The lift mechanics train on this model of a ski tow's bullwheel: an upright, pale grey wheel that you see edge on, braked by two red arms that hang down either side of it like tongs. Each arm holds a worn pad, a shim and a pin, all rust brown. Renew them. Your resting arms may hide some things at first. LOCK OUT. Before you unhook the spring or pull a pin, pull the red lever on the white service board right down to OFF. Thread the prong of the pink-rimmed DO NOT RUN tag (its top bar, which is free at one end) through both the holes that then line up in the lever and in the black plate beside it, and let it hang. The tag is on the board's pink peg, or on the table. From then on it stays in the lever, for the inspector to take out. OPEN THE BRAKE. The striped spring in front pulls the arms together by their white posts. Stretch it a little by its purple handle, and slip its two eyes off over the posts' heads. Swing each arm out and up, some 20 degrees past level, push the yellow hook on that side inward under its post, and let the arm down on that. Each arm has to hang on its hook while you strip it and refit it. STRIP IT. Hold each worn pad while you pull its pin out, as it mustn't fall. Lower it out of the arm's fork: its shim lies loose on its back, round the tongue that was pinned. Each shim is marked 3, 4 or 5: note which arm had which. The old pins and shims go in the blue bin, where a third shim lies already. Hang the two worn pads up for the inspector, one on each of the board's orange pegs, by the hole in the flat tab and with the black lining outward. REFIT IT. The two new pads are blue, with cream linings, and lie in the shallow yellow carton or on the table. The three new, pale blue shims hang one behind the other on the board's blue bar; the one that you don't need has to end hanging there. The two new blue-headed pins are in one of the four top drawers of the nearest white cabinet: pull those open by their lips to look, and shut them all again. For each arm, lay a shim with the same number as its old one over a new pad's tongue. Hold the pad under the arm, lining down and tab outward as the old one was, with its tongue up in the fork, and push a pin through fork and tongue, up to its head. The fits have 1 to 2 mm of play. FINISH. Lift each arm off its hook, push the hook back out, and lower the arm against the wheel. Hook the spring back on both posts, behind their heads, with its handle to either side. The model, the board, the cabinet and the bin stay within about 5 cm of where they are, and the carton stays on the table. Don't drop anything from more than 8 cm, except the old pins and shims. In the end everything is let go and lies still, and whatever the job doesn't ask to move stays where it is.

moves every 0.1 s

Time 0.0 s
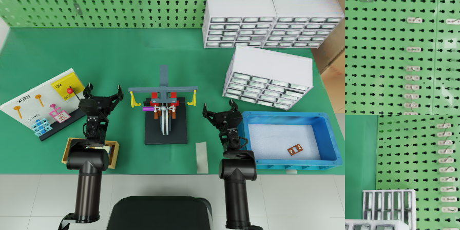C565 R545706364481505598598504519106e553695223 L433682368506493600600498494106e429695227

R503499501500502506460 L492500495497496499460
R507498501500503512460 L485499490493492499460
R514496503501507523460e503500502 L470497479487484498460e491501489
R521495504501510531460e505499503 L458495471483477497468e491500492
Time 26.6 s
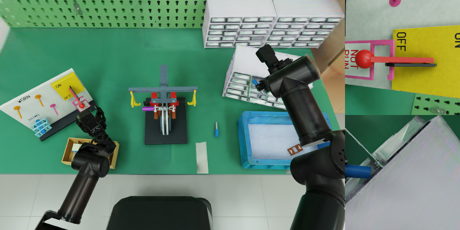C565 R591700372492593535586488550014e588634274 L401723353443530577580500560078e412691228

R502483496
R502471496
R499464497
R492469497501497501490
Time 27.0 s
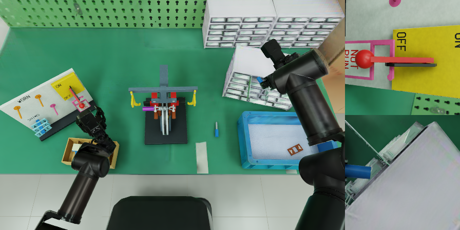C565 R592691370494594534586488549014e591631273 L401723353443530577580500560078e412691228

R489476495502496500490
R477490485503492500490
R464498479504488500490
R453507470504485499490
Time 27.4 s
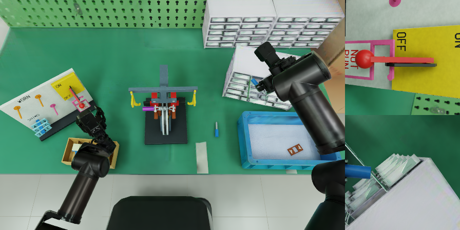C565 R582687363490592537580485558014e599633267 L401723353443530577580500560078e412691228

R447509465505482499490
R445510462505481499490
R446509461505482499490
R444509461505482499490
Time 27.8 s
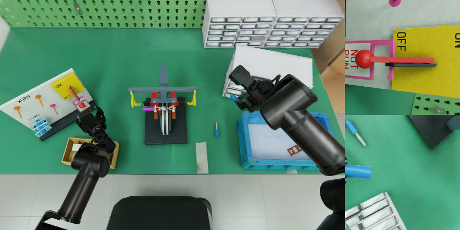C565 R561691348483590541563478575014e605639258 L401723353443530577580500560078e412691228

R445509462505482499490
R445510461504481500490
R445510461504481500490
R446512461504482499490
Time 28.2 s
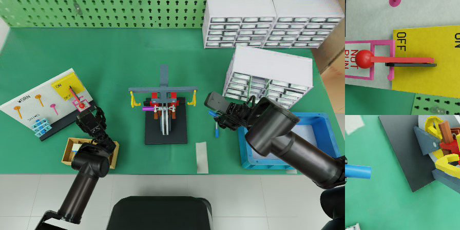C565 R540695333475588541542472586014e606644255 L401723353443530577580500560078e412691228

R445513460504483499490
R444514460503483500490
R444516460502483500490e488507510
R446520461500485500490e484508513
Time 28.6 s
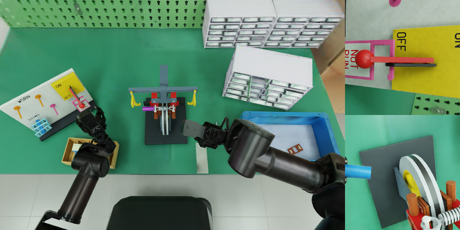C565 R520702318467586538523468592014e602649257 L401723353443530577580500560078e412691228

R447522462498486500490
R451530465494489500490
R455538467491492501490
R470550478483501501490
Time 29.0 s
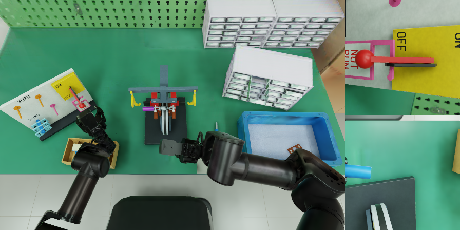C565 R502716306463590525512478597014e593656262 L401723353443530577580500560078e412691228

R482559486477508501490
R490557493479510501490
R492551495482509501490
R495539496489505501490
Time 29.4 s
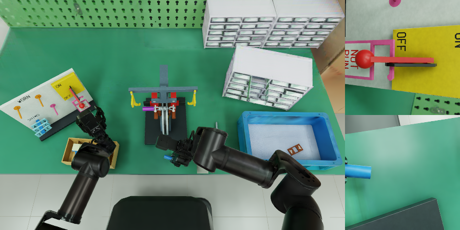C565 R499738304465594505524504597014e583665262 L401723353443530577580500560078e412691228

R496530497495502501490
R497520497
R496513497
R496505498
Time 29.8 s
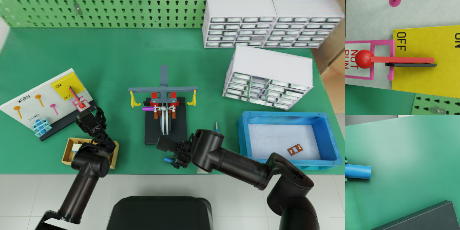C565 R499746303465594503526507596014e581667261 L401723353443530577580500560078e412691228

R496501498
R497500497
R498500497
R498500497
R498500497
R497500497
R497500497
R498500497500499500514 L500496488505501502460
